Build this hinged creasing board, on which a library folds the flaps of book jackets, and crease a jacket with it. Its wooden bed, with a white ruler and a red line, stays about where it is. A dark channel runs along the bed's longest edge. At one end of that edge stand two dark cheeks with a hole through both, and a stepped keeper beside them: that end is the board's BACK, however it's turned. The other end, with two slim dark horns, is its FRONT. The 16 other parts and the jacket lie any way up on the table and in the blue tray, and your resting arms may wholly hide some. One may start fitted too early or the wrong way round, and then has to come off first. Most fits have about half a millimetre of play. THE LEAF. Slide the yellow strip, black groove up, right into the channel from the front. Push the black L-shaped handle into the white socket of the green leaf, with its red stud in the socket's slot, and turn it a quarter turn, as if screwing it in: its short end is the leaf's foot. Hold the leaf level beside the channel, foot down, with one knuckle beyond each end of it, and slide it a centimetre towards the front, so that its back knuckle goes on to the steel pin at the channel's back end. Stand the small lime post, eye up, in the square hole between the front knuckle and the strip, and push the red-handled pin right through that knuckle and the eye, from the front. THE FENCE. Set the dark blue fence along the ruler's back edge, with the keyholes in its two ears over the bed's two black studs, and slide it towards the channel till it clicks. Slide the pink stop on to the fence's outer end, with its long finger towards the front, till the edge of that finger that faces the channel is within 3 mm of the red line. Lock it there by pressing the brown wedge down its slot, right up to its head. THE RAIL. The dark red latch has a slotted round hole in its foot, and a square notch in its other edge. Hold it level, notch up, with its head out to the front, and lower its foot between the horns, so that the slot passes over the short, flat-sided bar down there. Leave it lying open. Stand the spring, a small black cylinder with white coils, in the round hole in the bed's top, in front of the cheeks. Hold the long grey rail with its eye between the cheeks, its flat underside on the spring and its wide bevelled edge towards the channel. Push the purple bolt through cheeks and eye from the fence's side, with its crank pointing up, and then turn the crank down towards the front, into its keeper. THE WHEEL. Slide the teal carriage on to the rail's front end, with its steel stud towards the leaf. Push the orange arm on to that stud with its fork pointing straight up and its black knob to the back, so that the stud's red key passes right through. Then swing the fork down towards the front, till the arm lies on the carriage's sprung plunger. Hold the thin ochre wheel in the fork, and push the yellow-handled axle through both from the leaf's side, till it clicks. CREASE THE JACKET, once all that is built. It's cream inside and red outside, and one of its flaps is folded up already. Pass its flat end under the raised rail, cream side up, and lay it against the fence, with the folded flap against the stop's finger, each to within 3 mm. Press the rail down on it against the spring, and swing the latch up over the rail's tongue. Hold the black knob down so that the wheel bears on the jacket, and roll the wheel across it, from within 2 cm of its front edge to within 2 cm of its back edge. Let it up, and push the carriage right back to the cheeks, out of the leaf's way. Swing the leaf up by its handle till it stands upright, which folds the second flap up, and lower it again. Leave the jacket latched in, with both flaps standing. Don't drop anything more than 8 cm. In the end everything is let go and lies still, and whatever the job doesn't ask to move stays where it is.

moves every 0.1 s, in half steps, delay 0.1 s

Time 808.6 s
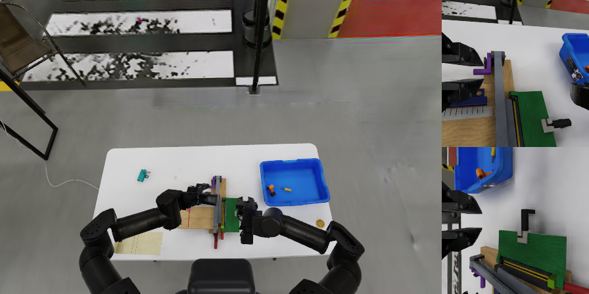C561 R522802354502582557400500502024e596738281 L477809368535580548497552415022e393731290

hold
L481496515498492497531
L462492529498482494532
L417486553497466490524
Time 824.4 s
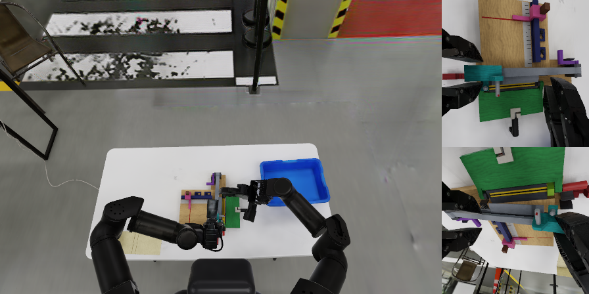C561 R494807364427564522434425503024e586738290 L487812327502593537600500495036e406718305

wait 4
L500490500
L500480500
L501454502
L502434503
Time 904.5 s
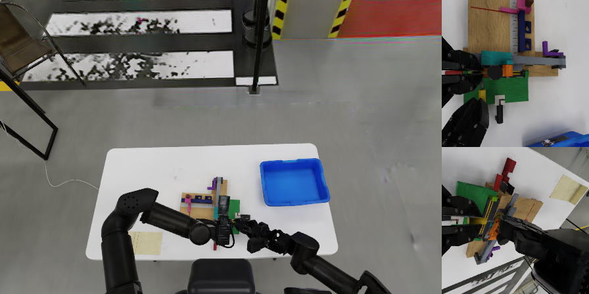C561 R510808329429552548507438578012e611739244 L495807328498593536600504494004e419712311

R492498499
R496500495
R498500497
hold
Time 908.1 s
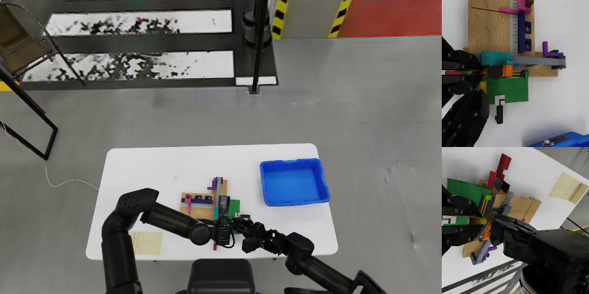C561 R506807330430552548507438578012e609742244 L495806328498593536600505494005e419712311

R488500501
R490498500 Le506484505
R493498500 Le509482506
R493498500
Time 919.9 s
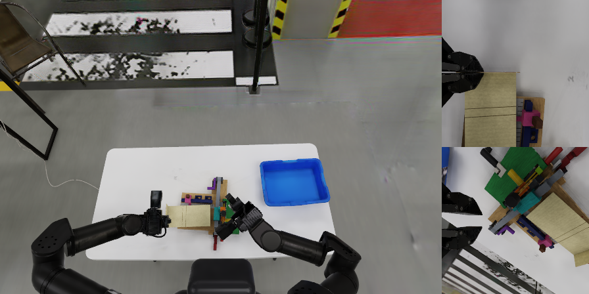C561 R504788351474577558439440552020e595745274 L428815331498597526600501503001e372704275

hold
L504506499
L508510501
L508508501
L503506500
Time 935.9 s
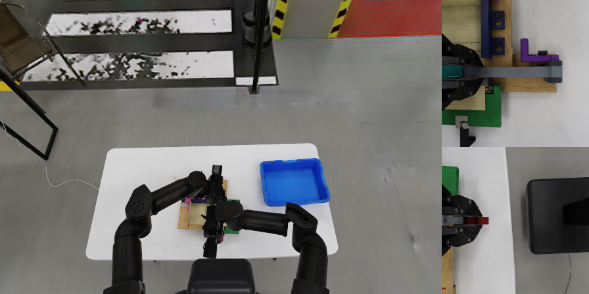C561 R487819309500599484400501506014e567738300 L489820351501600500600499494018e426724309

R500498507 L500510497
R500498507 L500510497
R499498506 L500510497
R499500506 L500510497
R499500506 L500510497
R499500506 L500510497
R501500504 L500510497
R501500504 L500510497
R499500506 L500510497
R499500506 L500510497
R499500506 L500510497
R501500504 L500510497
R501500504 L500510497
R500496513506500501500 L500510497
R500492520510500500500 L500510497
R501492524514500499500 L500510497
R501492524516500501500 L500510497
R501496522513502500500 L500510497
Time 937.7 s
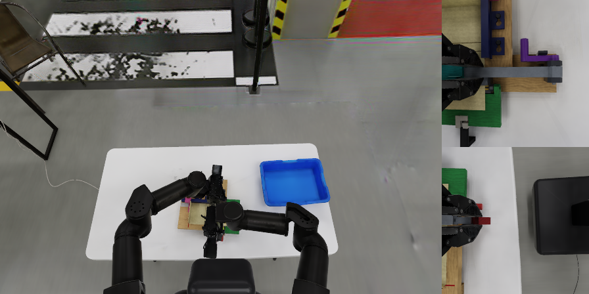C561 R487818313500600492400501505014e568737300 L489820351501600500600499494018e426724309

R500498517512500499500 L500510497
R500500517513500500500 L500510497
R502502519513500500500 L500510497
R500504517512500499500 L500510497
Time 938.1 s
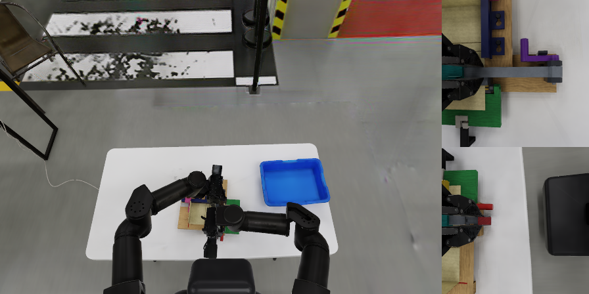C561 R487817317500600501400500506014e569737300 L489820351501600500600499494018e426724309

R501506514512500499500 L500510497
R499506508510498500500 L500510497
R499508506509498498500e500494503 L500510497
R500508503507500500500 L500510497
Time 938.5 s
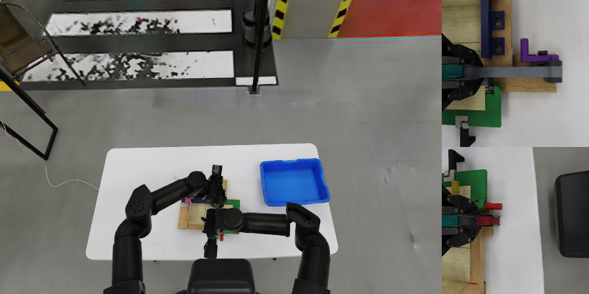C561 R487817322501599510400500506014e569736300 L489820351501600500600499494018e426724309

R500508500504498499500 L500510497
R500510503506498501500 L500510497
R499510506507500500500 L500510497
R499510506 L500510497
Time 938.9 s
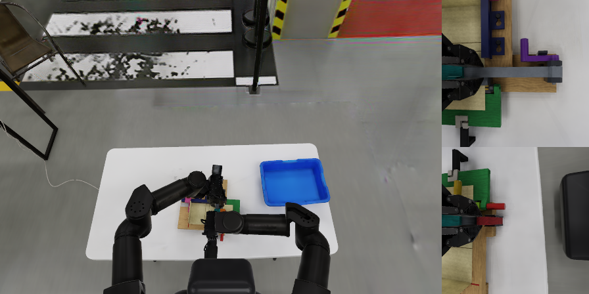C561 R487818323501599515400500506014e569736300 L489820351501600500600499494018e426724309

R500508503 L500510497
R501508502 L500510497
R501508502 L500510497
R501508502 L500510497
R501508502 L500510497
R501508502 L500510497
R501508502 L500510497
R501508502 L500510497
R501508502 L500510497
R500508500 L500510497
R501508502 L500510497
R500508503 L500510497
R501508502 L500510497
R500506500500500500514 L500508497500500500514
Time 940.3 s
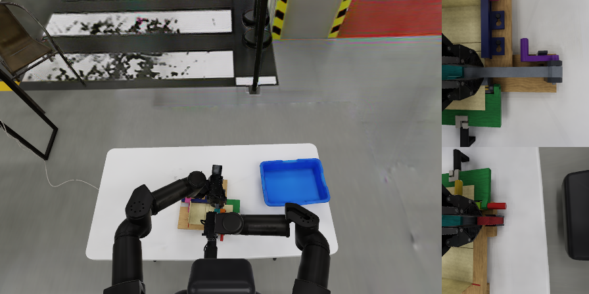C561 R487818323501599516400501506014e569736300 L489820351501600500600499494018e426724309

R500504500500500500510 L500506497500500500510
R502502499500500500507 L502504499500500500508
R504500495 L500494503
R504492492 L500486503
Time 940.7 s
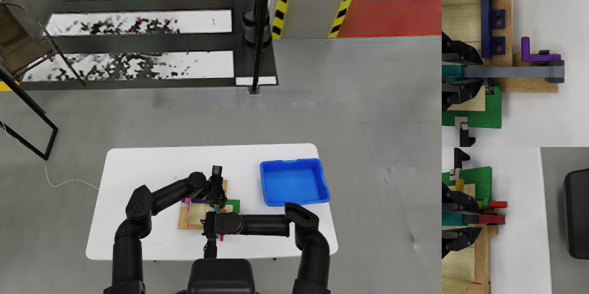C561 R487818324501599517400500506023e569736300 L489821351500600500600500494026e426724309

R503484490 L500476503
R502472489 L502464503
R502464489 L504456505
R500452487 L504446505
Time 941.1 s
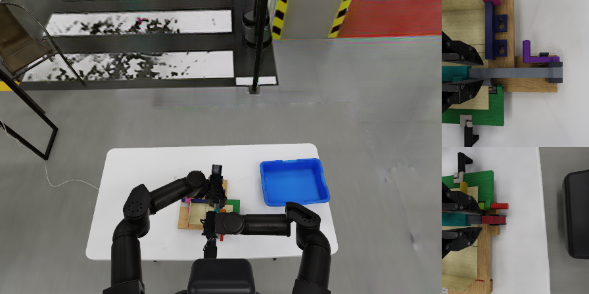C561 R487813323501599517400500506023e569735301 L488817350500600500600500494026e425723309

R499446486 L502438506
R499466488 L502458506
R500490493e500486507 L502482506
R505502494e499490506
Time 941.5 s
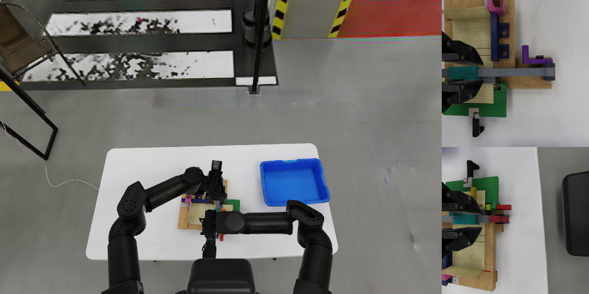C561 R486805322500599517400499506023e570732302 L489808351500600500600500494026e422719310

R505504494
R504504489
R504504489
R504504492
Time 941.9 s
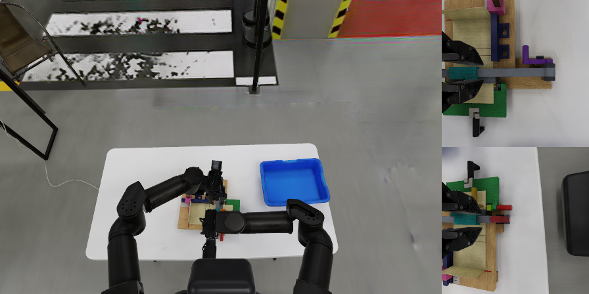C561 R487805322501599517400500506023e571731302 L489808351500600500600500494026e422719310

R502504496
R500502497
hold
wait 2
R508488481492508503513
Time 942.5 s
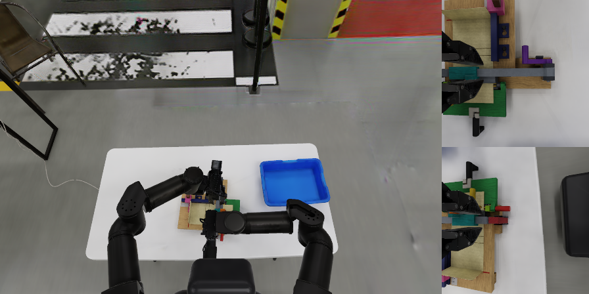C561 R487805321501599516400500506023e571731302 L489808351501600500600499494026e422719310

R515476464486516508513
R527464449479532519510
R537458439471542525500
R543468455468548527500e591498448
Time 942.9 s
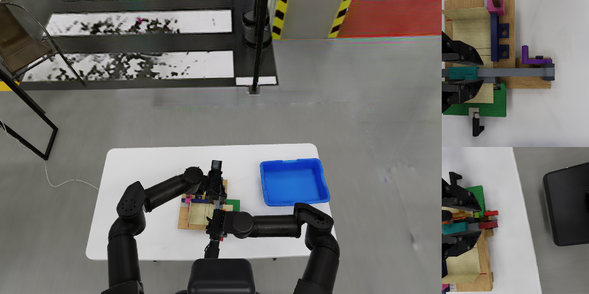C561 R491801313495600504403494522035e579732298 L489808351501600500600499494026e422719310

R542480473471548527500e586494442
R548494497474550525500
R546500505472552526500
R552506519473554523500
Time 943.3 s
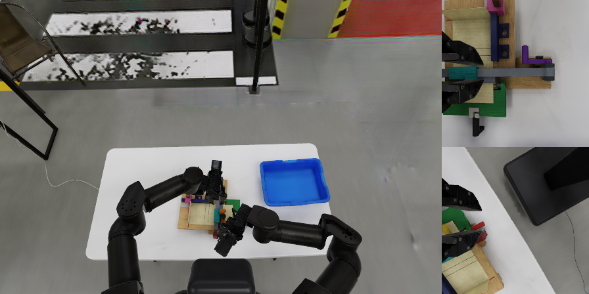C561 R500798307474596487418485556035e596732286 L489808351501600500600499494026e422719310

R553508527475554524500
R559514538477556523500
R564518544479556521500
R570528560479556521500
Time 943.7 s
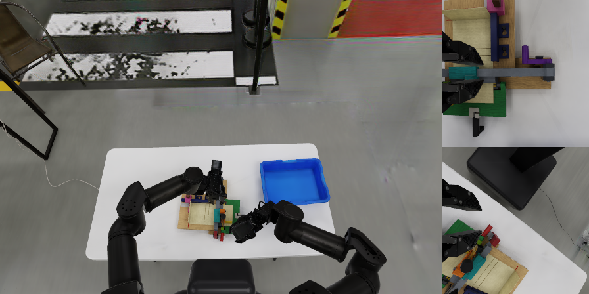C561 R509799312451586484449486585035e607730272 L489808351501600500600499494026e422719310

R574536572480556520500
R580554590480556517500
R579564598482552516500
R562566591488542511500
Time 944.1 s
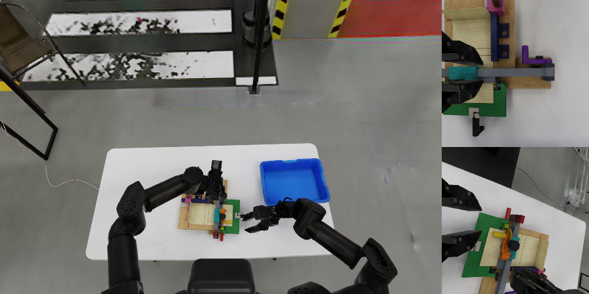C561 R523808327434575494486495599035e611730265 L489808351501600500600499494026e422719310

R539562578492532509500e468550507
R510540543496516505500e472540506
R496524518500506503500
R492506509
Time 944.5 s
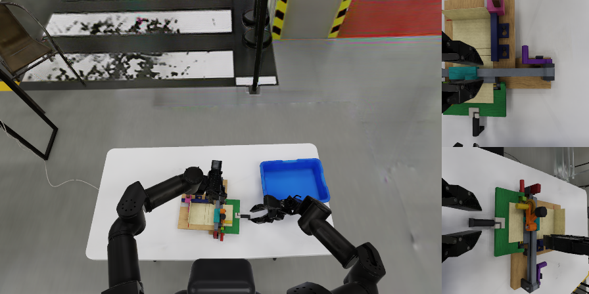C561 R530818339430572503504501600035e607737266 L489808351501600500600499494026e422719310

R498500507
R501498504
R501498504
R501498504
R501498504
R500498503
hold
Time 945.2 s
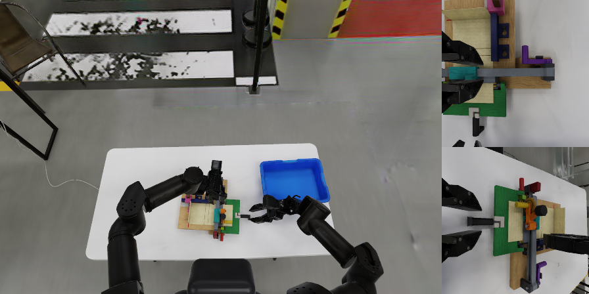C561 R529819339430571503505500600035e606738266 L489808351501600500600499494026e422719310

hold
hold
L510490487508500501515
L521480474515502504515
L536464432527504502512
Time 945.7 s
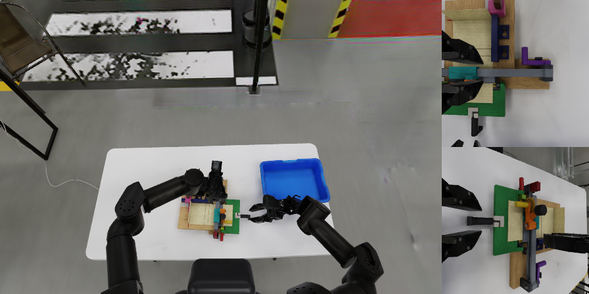C561 R529819339430571503505500600035e606738266 L489806350499600505600501495033e420719309

L542456403534504502505
L537466397526506498500e471496492
L524484412518506497500e487488500
L501500459511502502500
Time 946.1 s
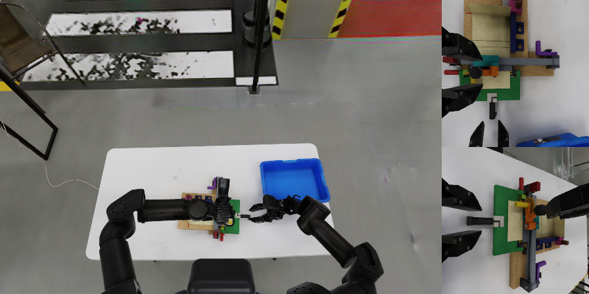C561 R529819339430571503505500600035e606738266 L496799335499597525600502495041e414720307

L501510482
L499510498e505486506
L500508497e505484506
hold
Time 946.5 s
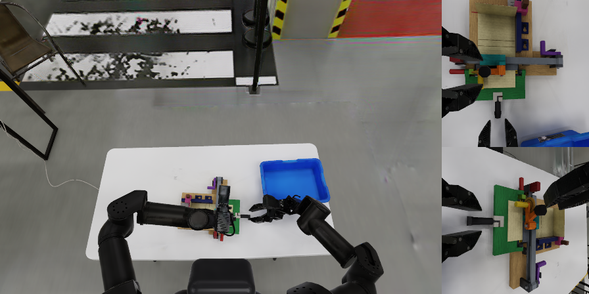C561 R529819339430571503505500600035e606738266 L496800331499596528600503494041e413718307

hold
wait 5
R488512501 L499516506
R478522501500502500500 L499528508500498500500
R473526498 L494532509
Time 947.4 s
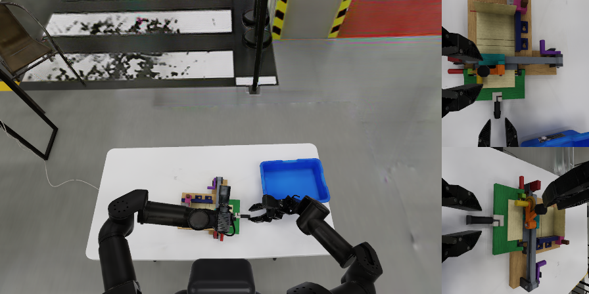C561 R528820340430571504505499600035e605738267 L496801332499596528600503494041e414717308

R479524496 L498526507500498500500e509488506
R488516497 L499518506e509480508
R490512497 L496512508
R489514498 L495512506
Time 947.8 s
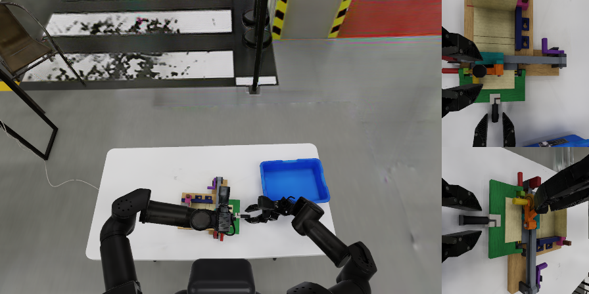C561 R524823340430571504506500600035e603741268 L496806333499596528600503495041e416717309

R488514497 L496514505
R489514498 L499514506
R492514499 L500516503e509488506
R490512497 L500514503e510486507
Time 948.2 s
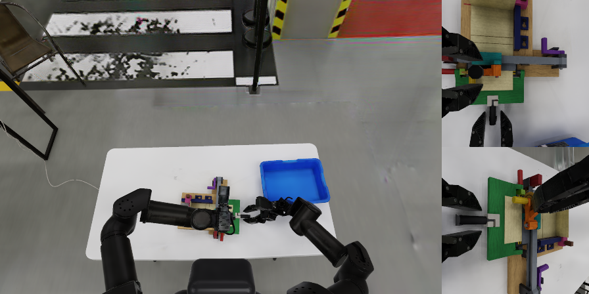C561 R522825340430571504506500600035e601742268 L496809334499596528600503496041e416717309

R493506498 L496506505
R496502498 L497502502
hold
hold
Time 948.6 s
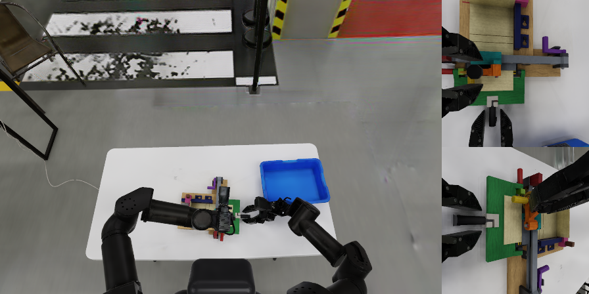C561 R521826340430571504506500600035e600743269 L496810334498596528600503495041e418715310

R499502498500500500464 L498500501500500500460
R499502498502500499464 L498500501500500500460
R500500500500500500473 L500500500500500500469
R500500497500500500485 L500500500500500500477
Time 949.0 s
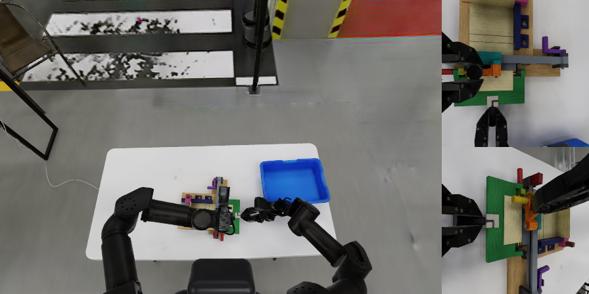C561 R521826340430571504506499600015e600743269 L496810334498596528600503495023e417715309

R500500500500500500485 L500500500500500500477
R500500500500500500485 L500500500500500500477
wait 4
R500502500 L499502498509500498490
R500504500 L499504498516502498490
R500504500 L500506493516502498490
R500506500 L500506493515502496490
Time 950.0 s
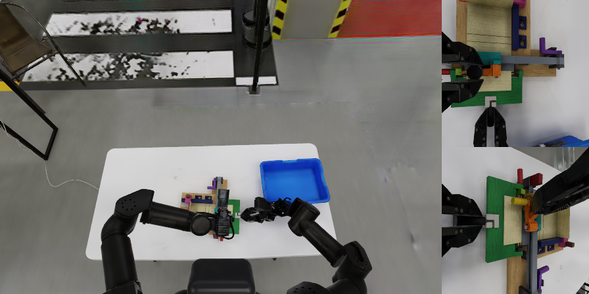C561 R521826340430571504505499600015e600743269 L496810335499594535600502495023e417717309

R500506500 L500506493515502496490
R502506499 L498506494516502498490
R502506499 L499508496509500498490e507498502
R502506499 L499510496e509492506
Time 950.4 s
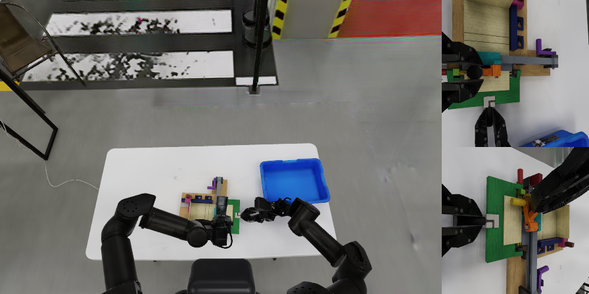C561 R521826340430571504505499600015e600743269 L496811334502589545600501494023e416719308

R502506499 L500506497
R502506499 L500506497
R502506499 L500506497
R500506500 L500506497
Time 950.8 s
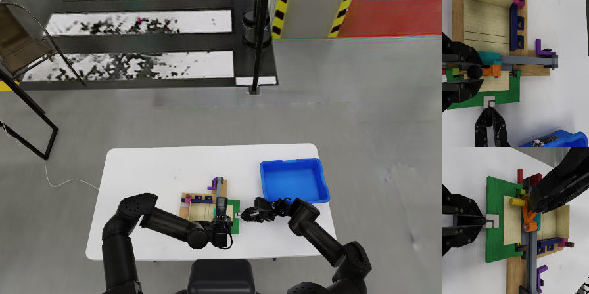C561 R521826340430571504505499600015e600743269 L496812334502589545600501495023e417718309

R502506499 L500506497
R502506499 L499506496
R502506499 L499506496
R502506499 L499506496
R502506499 L499506496
R502506499 L499506496
R502506499 L499506496
R502506499 L499506496
R502506499 L499506496
R502506499 L499506496
R502506499 L499506496
R502506499 L500508493
R502506499 L498510491
R502506499 L498510491
R502506499 L498508491
R502506499 L500508493
R502506499 L499510498
R502506499 L500508503e506490505
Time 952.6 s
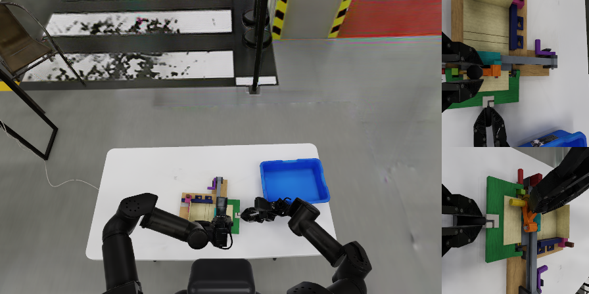C561 R521826340430571504505499600015e600743269 L496812335502589546600500495023e417718309

R502506499 L500508507e508488507
R502506499 L499508506
R502506499 L497508510
R502506499 L497508512
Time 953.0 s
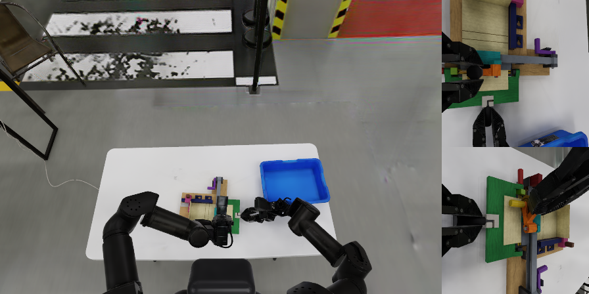C561 R521826340430571504505499600015e600743269 L496812335502589545600501494024e418717309

R502506499 L497508512
R502506499 L498506511
R502506499 L497504510
R502506499 L496504508
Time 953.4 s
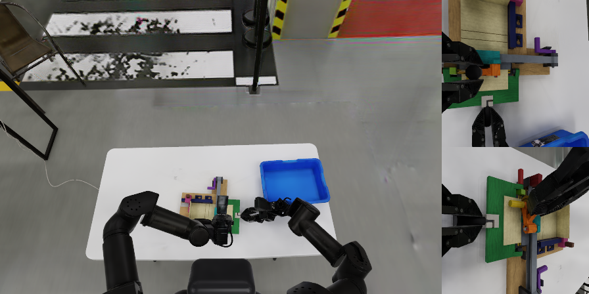C561 R521826340430571504505499600015e600743269 L496812336502590544600501494024e418716309

R502506499 L496504508
R502506499 L496504508
R502506499 L496504508
R502506499 L498504507
R502506499 L498504507
R502506499 L496504508
R502506499 L498504507
R502506499 L498504507
R502506499 L498504507
R502506499 L495504506
R502506499 L493504508
R502506499 L492504509
R502506499 L490504507
R502506499 L490504510
R502506499 L491506512
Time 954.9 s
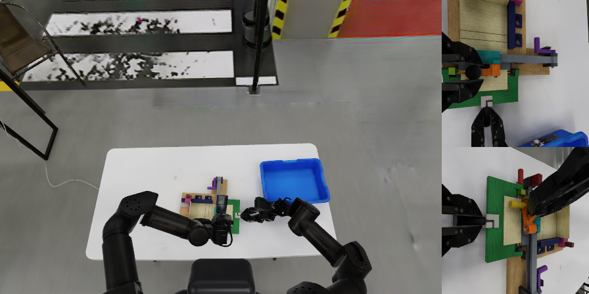C561 R521826340430571504505499600015e600743269 L496812336503590544600500494024e418716309

R502506499 L491506512
R502506499 L492504509
R502506499 L492504506
R502506499 L492504506
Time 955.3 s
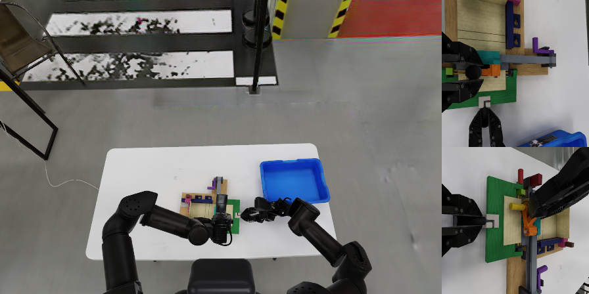C561 R521826340430571504505499600015e600743269 L496812337503589545600500494024e418716309

R502506499 L492504503
R502506499 L492504503
R502506499 L494504502
R502506499 L494504502
R502506499 L494504502
R502506499 L494504502
R502506499 L494504502
R502506499 L494504499
R502506499 L494504499
R502506499 L494504499
R502506499 L494504499
R502506499 L494504499
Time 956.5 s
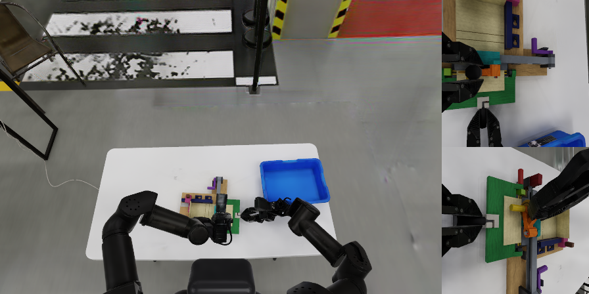C561 R521826340430571504505499600015e600743269 L496812338503589545600500494023e418716309

R502506499 L494504499
R502506499 L494504499
R502506499 L493506498
R502506499 L493506498
R502506499 L492508493
R502506499 L490508490
R502506499 L490508483
R502506499 L490508477
R502506499 L493508480
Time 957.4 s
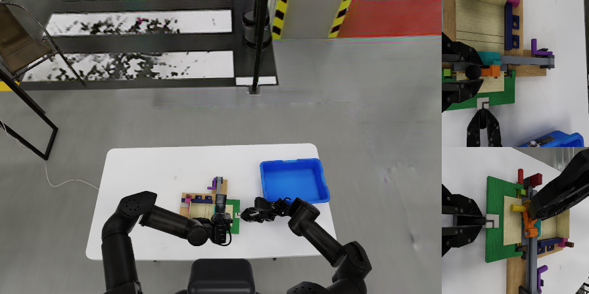C561 R521826340430571504505499600015e600743269 L495812337503589546600499494024e417716309

R502506499 L493508480
R502506499 L493508480
R502506499 L492508483
R502506499 L492508486
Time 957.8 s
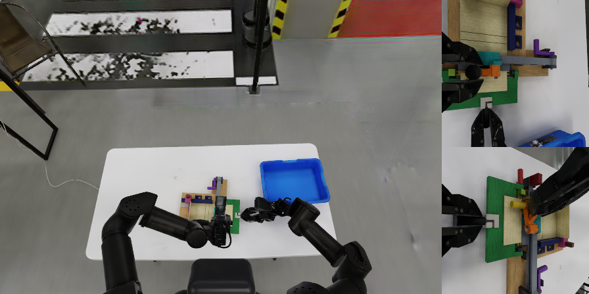C561 R521826340430571504505499600015e600743269 L495812336503589546600499494024e417717309

R502506499 L493508488
R502506499 L493508488
R502506499 L494508489
R502506499 L494508489
R502506499 L493508488
R502506499 L494508489
R502506499 L493508490
R502506499 L493508490
R502506499 L493508490
R502506499 L493508490
R502506499 L493508490
R502506499 L493508490
R502506499 L493508490
R502506499 L494508495
R502506499 L493508498
R502506499 L494508499
R502506499 L494508502
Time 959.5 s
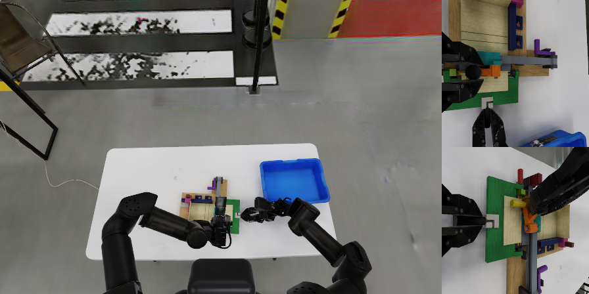C561 R521826340430571504505499600015e600743269 L495812335503589546600500494024e417717309

R502506499 L494508505
R502506499 L494508509
R502506499 L494508509
R502506499 L494508509
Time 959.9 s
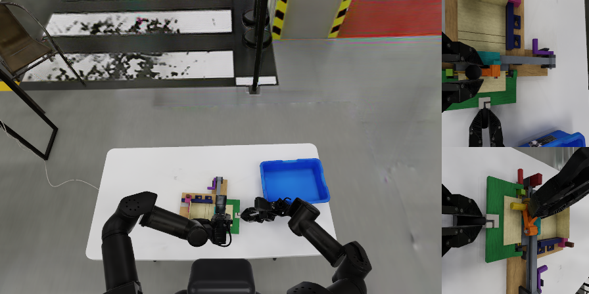C561 R521826340430571504505499600015e600743269 L495812337503589546600500494024e417716309

R502506499 L494508509
R502506499 L494508505
R502506499 L492508503
R502506499 L493508498
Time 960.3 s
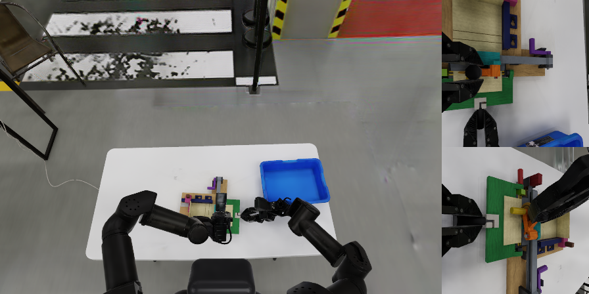C561 R521826340430571504505499600015e600743269 L495812339503589546600500494024e417716309

R502506499 L493508498
R502506499 L495508496
R502506499 L494508495
R502506499 L494508495
R502506499 L494508495
R502506499 L494508495
R502506499 L494508495
R502506499 L494508495
R502506499 L494508495
R502506499 L494508495
R502506499 L494508495
R502506499 L494508499
R502506499 L492508503
R502506499 L493508508
R502506499 L494508512
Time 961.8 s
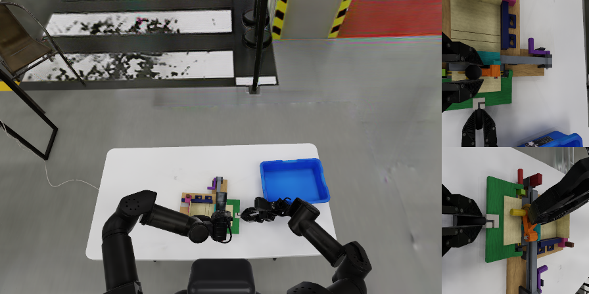C561 R521826340430571504505499600015e600743269 L496812340503589546600500494024e418716309

R502506499 L494508512
R502506499 L494508515
R502506499 L493508508
R502506499 L493508508
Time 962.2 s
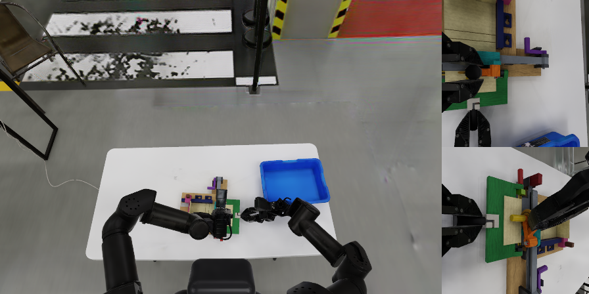C561 R521826340430571504505499600015e600743269 L496812343503589546600500494024e418715310

R502506499 L494508509
R502506499 L494508509
R502506499 L493508508
R502506499 L492508506
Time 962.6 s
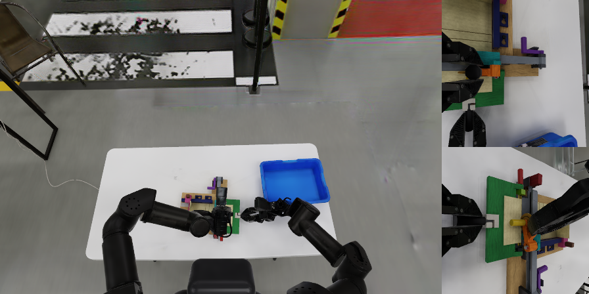C561 R521826340430571504505499600015e600743269 L496812345503589546600500494024e418715310

R502506499 L492508503e495510496
R502506499 L493508498e495510496
R502506499 L493508498
R502506499 L493508498
